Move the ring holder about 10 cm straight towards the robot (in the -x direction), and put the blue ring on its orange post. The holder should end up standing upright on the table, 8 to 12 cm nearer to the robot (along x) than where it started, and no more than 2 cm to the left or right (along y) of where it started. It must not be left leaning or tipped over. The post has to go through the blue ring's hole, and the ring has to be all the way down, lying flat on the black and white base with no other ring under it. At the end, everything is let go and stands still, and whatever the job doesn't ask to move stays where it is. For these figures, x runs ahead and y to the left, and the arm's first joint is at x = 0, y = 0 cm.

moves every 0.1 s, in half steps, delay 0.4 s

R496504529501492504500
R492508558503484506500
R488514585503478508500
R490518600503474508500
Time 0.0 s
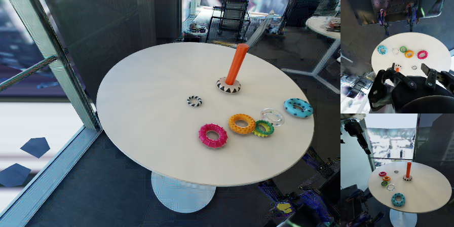C546 R587540326500596528410512458088e663459216

R491518604503474508500
R491516608505474505500
R490512611505472505500
R488512611507472505500
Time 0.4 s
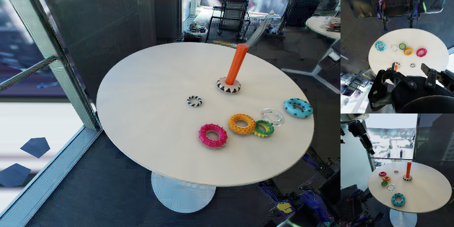C546 R585540332493595530412508453088e662456220

R486512611505472505500
R481514608505470507500
R477514604503470508500
R472514603503472510500
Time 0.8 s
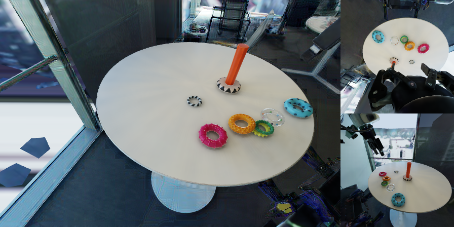C546 R583543346485594530418505443088e658450231

R473514605503472510500
R473512605506472511500
R475512607506472511500
R475514609505472509500
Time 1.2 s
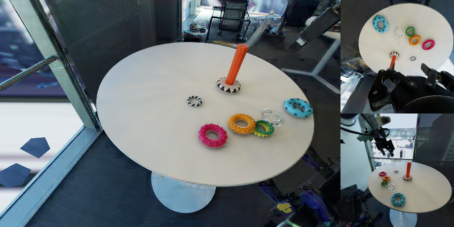C546 R582545361477593530426504433088e654446245

R477512608507472509500
R476512613507472509500
R477512608507472507500
R478512598507474505500
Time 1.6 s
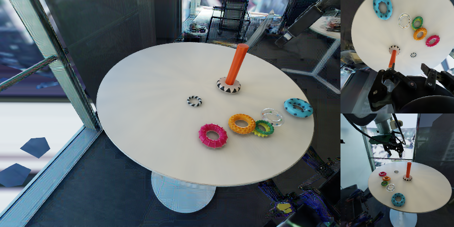C546 R580547374468590528435501424088e649445259

R479510580505478503500
R481506565503480504500
R483502553503482504500
R486500544501484506500
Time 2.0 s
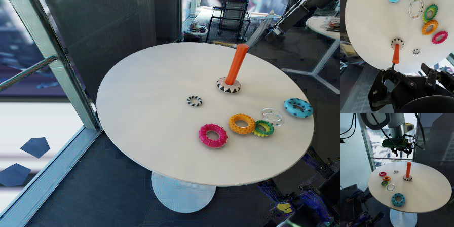C546 R578549388460588526445500417088e641446270

R489498538501486506500
R493498533501488504500
R494498529501490504500
R496498527501490504500
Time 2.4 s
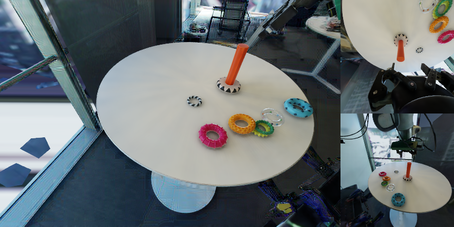C546 R576551397457587525451501413088e634448278

R496498527501490504500
R497498525501492504500
R499496518501492504500
R500496512500494502500
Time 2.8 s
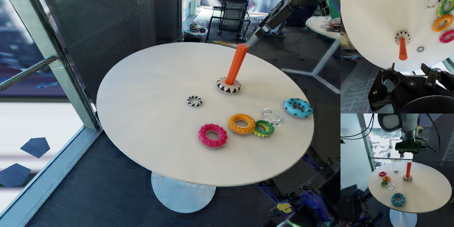C546 R575552401454586524455501411088e631449281

R499494508500494502500
R499494506
R499494504
R501496504
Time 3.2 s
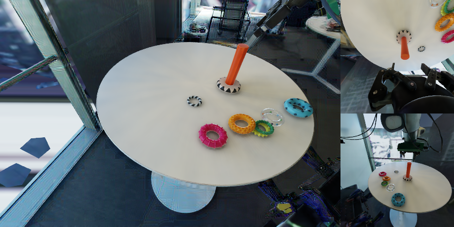C546 R574552403453585523457501410088e629450283

R501498504
hold
hold
hold
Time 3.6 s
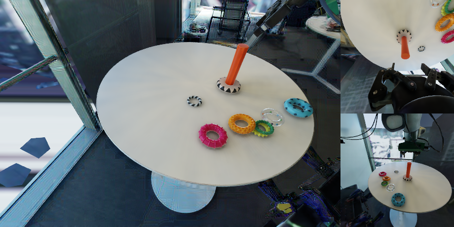C546 R574551404453585522458501409088e629450283

hold
hold
R502528498500500500494
R501558496500502500494
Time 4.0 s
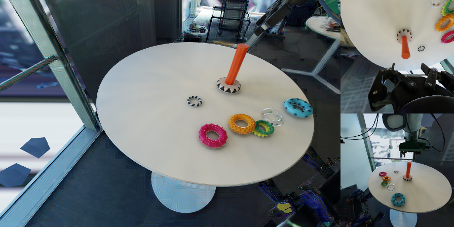C546 R574551404452585522459500409088e629450284

R503564495
R502572500500502498494
R497568505502502498494
R495560507504502497495
R495548509506502497500
R492536511506504497494
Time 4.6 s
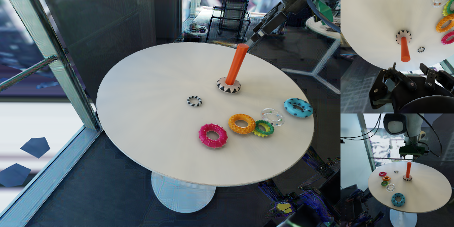C546 R574557404451585520459498409081e627452286

R490528514506504497495
R490522516506504497500
R492520515506504497500
R494518515506502497500
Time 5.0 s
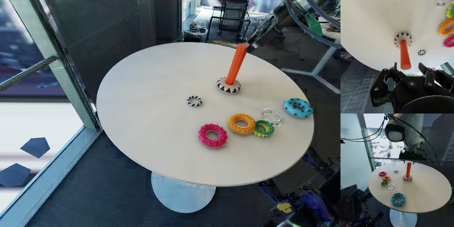C546 R573566403451585519460497408075e623454290

R496518515504502497500
R496518513504504497500
R496514513504504497500
R497510510506504497500
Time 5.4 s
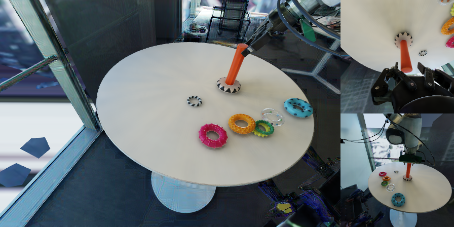C546 R571570404451585520460498409070e621456292

R501506510506502497500
R503502508506502497500
R503500508506504497500
R503500506504504497500
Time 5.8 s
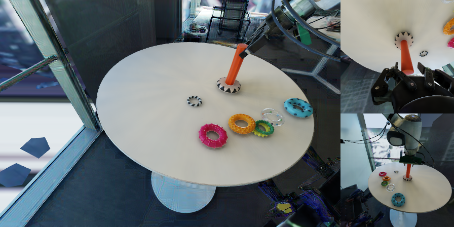C546 R570572405451585519460497409070e619457293

hold
hold
R504502497
R504502497
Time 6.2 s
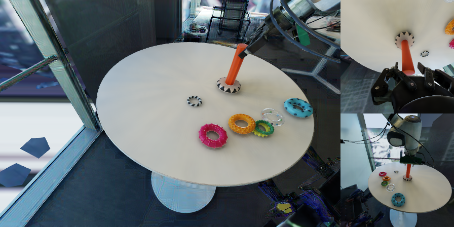C546 R570572406451585520459499409070e619457294

R503502495
R501502496
R501502496
R501500496
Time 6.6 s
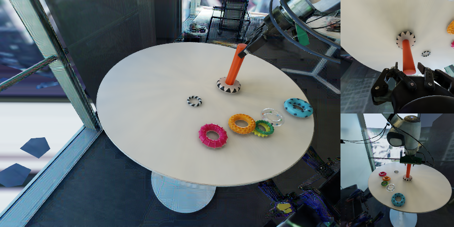C546 R570572406452585522459500409070e619457294

hold
hold
hold
R500498498500500500460
R500498498500500500460
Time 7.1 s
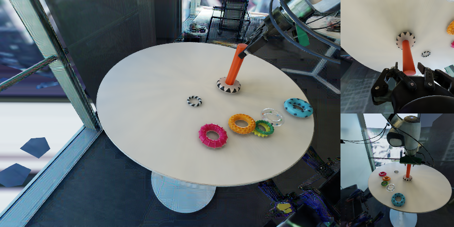C546 R570573406452585522459500409070e619457294

R500498498500500500460
R500498498500500500460
R500498498500498500460
R502498498500498500460
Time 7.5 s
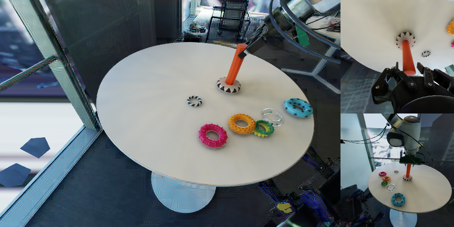C546 R570573406452585522458500409062e619457294

R502498498500498500460
R502498498500498500460
hold
hold
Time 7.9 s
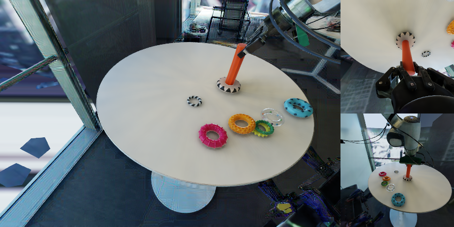C546 R570573406452585522458500409040e619457294

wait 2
R508482487
R515464476
R527462452
R539466432
R539476432
R542486429
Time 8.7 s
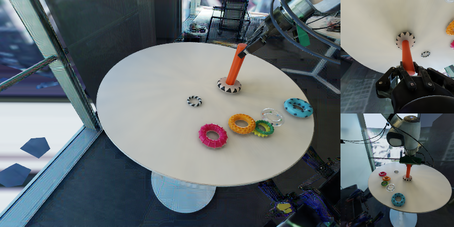C546 R570572405452585521459500409040e620456293

R539492436
R536494442
R530494453
R525498464
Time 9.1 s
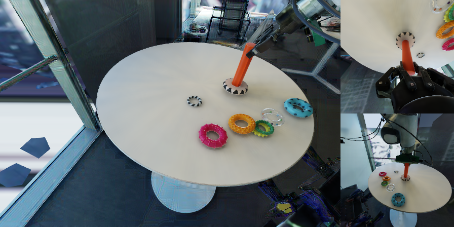C546 R575569397452585521460499409040e626452287

R520502473
R517506479
R512504488
R508506497
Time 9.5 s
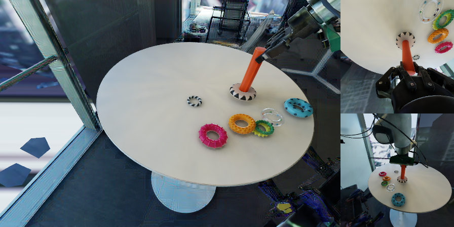C546 R580569389452585520459498409040e631449281

R504508501
R503510506
R501512506505504503490
R499510508505504503490
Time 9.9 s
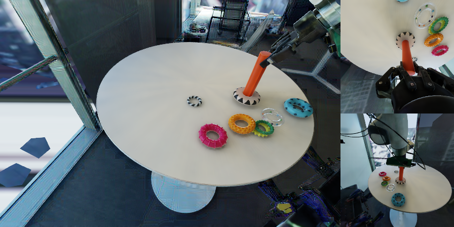C546 R582570384452586520459498409040e633448279

R498506512504504501490
R496504515
R496502515
R496502515
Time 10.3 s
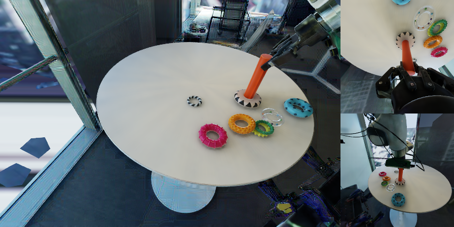C546 R583572383452586519460498408040e634448279

R496502515
R496502515
R495502511
R495502511
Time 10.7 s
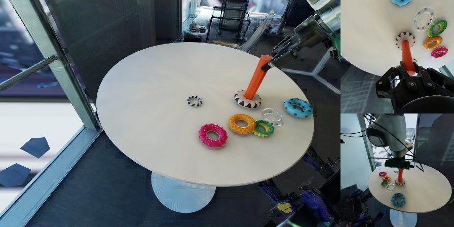C546 R583572383452586520459499409040e633448279

R495500509
R495500509
R499498506
hold
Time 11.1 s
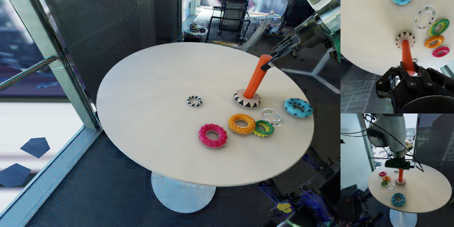C546 R583572383452585521458499409040e633448279

hold
hold
hold
R502500498500500500540
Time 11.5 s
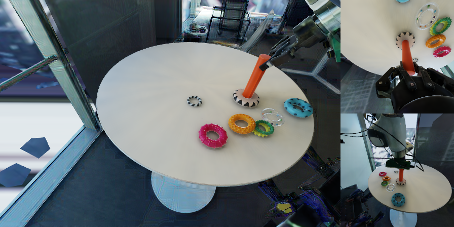C546 R582573384452585522458500409040e632448280

R500500498500498500540
R515472490500498500540
R532444481500498500540
R559444471500494500530
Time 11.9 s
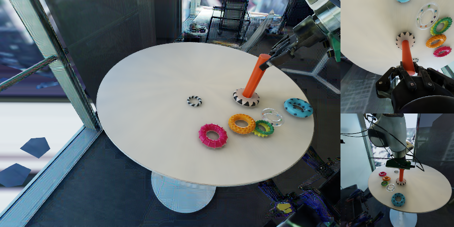C546 R583572385452585522458500409040e632448280

R578454454496492503521
R587472443495490505512
R590500439492486503500
R589520441494482501500
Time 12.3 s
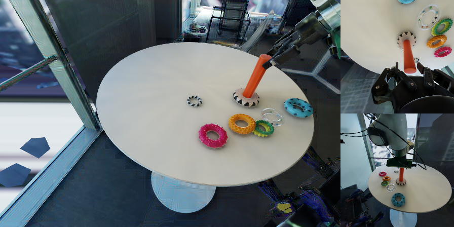C546 R585569386453585523459502409072e634448278

R587536443494480501500
R564532452496482501500
R562536455496482501500
R562540457496482501500
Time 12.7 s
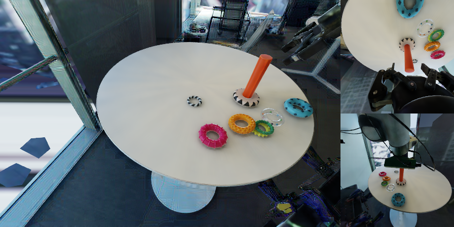C546 R597566383451585522462502408088e642446273

R573548457496482501500
R560542465494486501500
R558548467494486503500
R558552467496488503500
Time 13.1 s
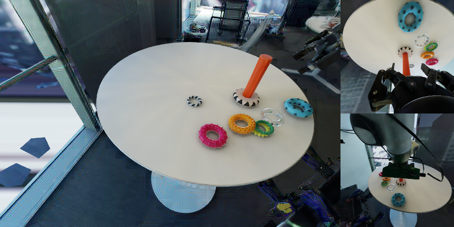C546 R608571379450585518469502405088e644446273

R566560466496488503500
R552550470496490503500
R552552470494490503500
R551554473494490503500
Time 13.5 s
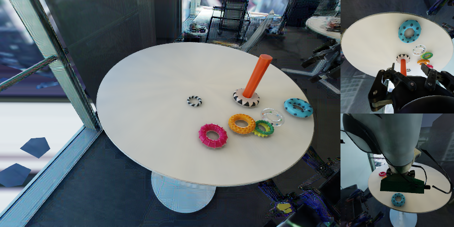C546 R617577375450585515475502403088e644446275

R553554474497490505500
R549550479497492505500
R542544484497494505500
R535536487497494505500
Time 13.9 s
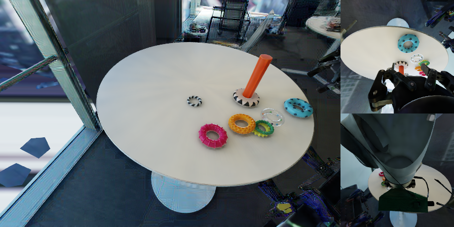C546 R626585372450586512480502402088e643448280

R527528490497494505500
R521524491497496505500
R517518492497496505500
R513516490497496507500
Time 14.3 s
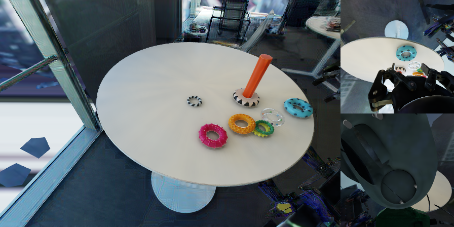C546 R634592369449586510484502401088e641450286

R513514490497498507500
R513514490497498507500
R513514490497498507500
R509510493497498507500
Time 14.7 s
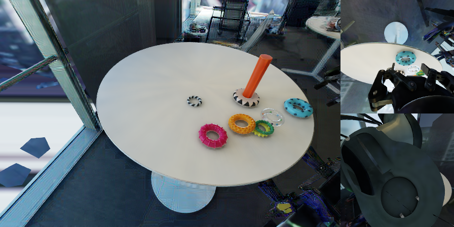C546 R638595368450586509486502401088e639451289

R505506493497500507500
R501502494497500507500
R497500494497500507500
R497498494497500507500
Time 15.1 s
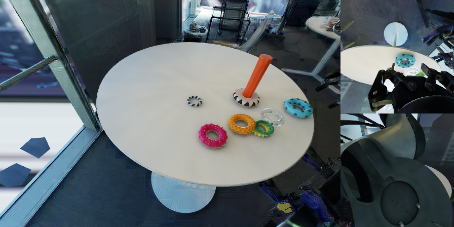C546 R640597368450586508487502401088e639452291

R497498494497500507500
R499500494
R499502496
hold
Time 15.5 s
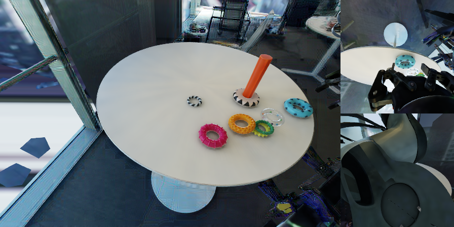C546 R640598368450586508487502401088e639453292

R496502499
R496500501
hold
hold
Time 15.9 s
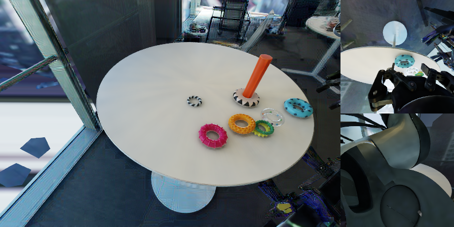C546 R641598367447585507487500401088e639453293

hold
hold
hold
R494524501
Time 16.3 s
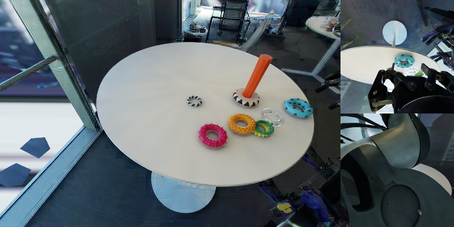C546 R640598367447585507487500401088e639453293

R490542501500504498500
R490550503
R492554503
R497552507
R499546508501502496500
R503538508
R505532507501502496500
